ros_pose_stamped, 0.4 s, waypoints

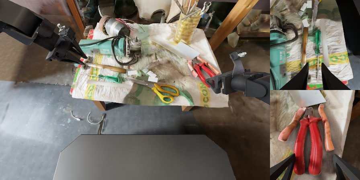R 506 -301 26, 66 21 -72, 32 -95 2, 73. L 524 215 117, 4 -60 -80, -96 21 -20, 24. Base. Camera 219 26 431, 50 1 -87, 0 -100 -1
right_pose: {position: {x: 0.5058, y: -0.3013, z: 0.0255}, orientation: {x: -0.914, y: -0.154, z: -0.373, w: 0.052}}
right_gripper: {position: 0.0729}
left_pose: {position: {x: 0.5237, y: 0.2150, z: 0.1175}, orientation: {x: 0.570, y: -0.759, z: 0.265, w: 0.173}}
left_gripper: {position: 0.0236}
base: {forward: 0.0000, left: 0.0000, turn_left: 0.000}

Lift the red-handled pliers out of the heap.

right_pose: {position: {x: 0.5021, y: -0.2951, z: 0.0185}, orientation: {x: -0.919, y: -0.156, z: -0.358, w: 0.058}}
right_gripper: {position: 0.0742}
left_pose: {position: {x: 0.5237, y: 0.2149, z: 0.1172}, orientation: {x: 0.572, y: -0.757, z: 0.262, w: 0.178}}
left_gripper: {position: 0.0246}
